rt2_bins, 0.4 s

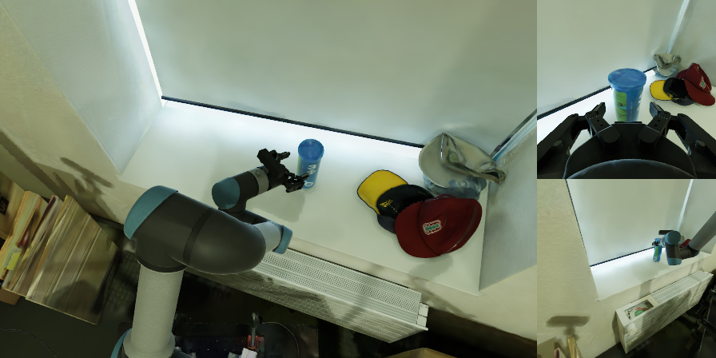R 619 -247 176, 56 -71 -42, -79 -62 0, 85. Camera 12 -168 1257, 46 1 -89, 1 -100 0

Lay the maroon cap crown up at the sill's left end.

0 128 128 129 128 128 128 0
